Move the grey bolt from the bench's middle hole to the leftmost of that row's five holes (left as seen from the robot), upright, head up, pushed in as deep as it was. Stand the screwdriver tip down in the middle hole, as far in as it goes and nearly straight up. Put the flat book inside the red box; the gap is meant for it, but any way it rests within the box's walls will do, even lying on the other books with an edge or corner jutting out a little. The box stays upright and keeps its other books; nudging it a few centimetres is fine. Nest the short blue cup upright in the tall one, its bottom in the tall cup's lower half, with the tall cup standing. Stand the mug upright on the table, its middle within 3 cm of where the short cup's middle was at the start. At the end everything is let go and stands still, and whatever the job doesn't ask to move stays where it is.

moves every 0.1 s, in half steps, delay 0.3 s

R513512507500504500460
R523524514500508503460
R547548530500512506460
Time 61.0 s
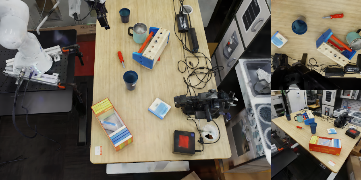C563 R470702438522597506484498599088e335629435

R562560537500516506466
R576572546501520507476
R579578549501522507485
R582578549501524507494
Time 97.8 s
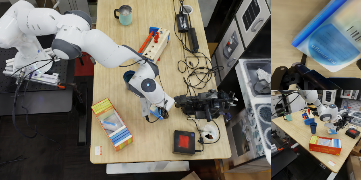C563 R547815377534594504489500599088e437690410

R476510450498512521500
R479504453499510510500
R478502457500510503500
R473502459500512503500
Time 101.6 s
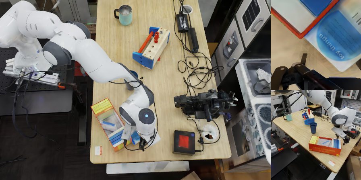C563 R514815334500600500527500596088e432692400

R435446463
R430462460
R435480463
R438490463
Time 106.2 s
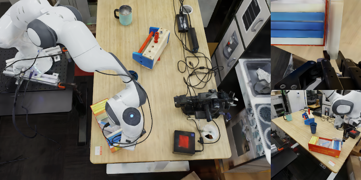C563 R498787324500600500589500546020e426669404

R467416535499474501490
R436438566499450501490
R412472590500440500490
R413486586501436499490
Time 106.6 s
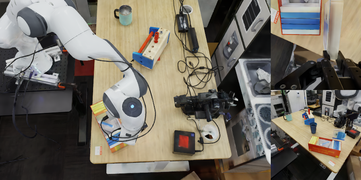C563 R498766325500600500587500550020e420658408

R423502573501438499490
R432510565499442499490
R459520544499454499490
R476526524500468500490
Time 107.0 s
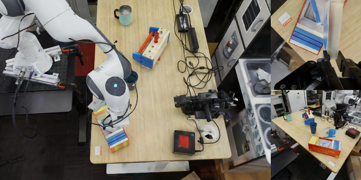C563 R483759342499600500557500582020e407641417

R493518504500484500490
R500506500
hold
hold
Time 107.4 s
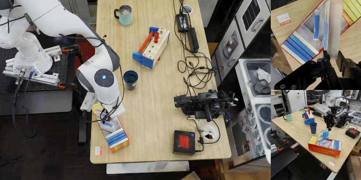C563 R475763349499600500530500596020e400636419

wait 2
R496510501
R493524501
R496532499
R501532499
R503526500
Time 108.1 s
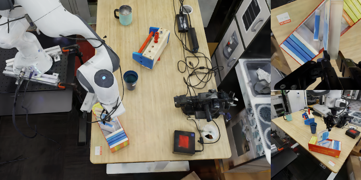C563 R474764350500600500529500596020e400636419

R501524499
R500538497
R501550499
R501560499
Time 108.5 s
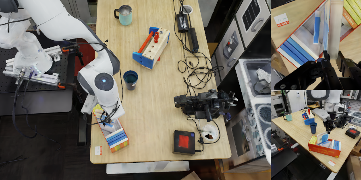C563 R474770350500600500529500596020e403638418

R503560497
R503558497
R503556497
R503542500
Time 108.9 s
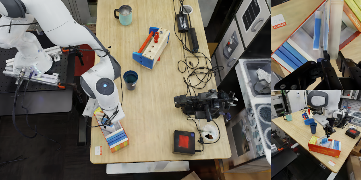C563 R474780350499600500529500596020e408642416

R503528497
R503512497500500500514
R501508499500500500506
R501504499500500500506
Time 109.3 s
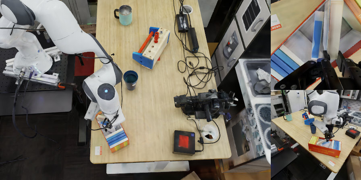C563 R474790350500600500529500596020e413647413

hold
hold
hold
hold
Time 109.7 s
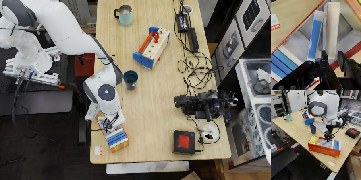C563 R474791350500600500529500596025e413648413

hold
R500476500500500500540
R500452500500500500540
R494420506500500500540
R486412511501500501540
R474414520500500503540
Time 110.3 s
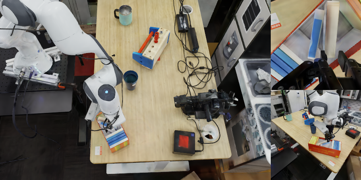C563 R475789349500600500529500596033e412647413

R469416522499502501533
R466420525499502501524
R466422525500500500515
R473444515500500503506
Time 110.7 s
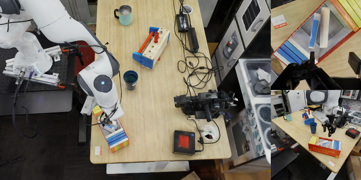C563 R473774351500600501528499596064e404639417

R482462513
R491488506
R497496503
R494502500
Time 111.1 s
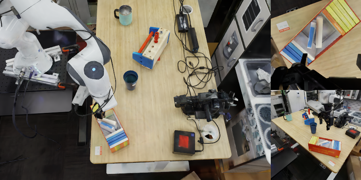C563 R467757355500600500529500596088e390631422

R496500501
hold
hold
hold
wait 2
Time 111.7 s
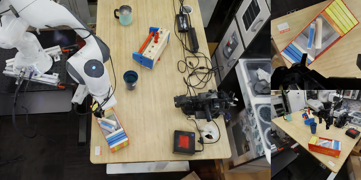C563 R467756356500600500529500596088e389630423

hold
hold
hold
hold
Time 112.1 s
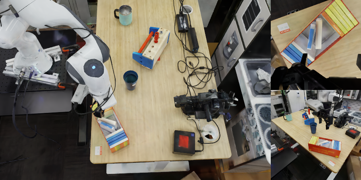C563 R466756356499600500529500596088e389630423

hold
hold
hold
hold
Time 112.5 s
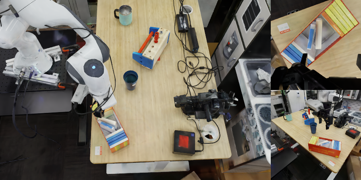C563 R466756356499600500529500596088e389630423

hold
hold
hold
hold
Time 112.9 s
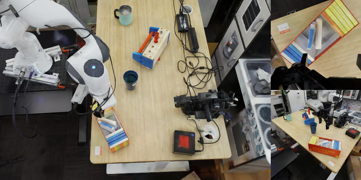C563 R466756356499600500529500596088e389630423

done
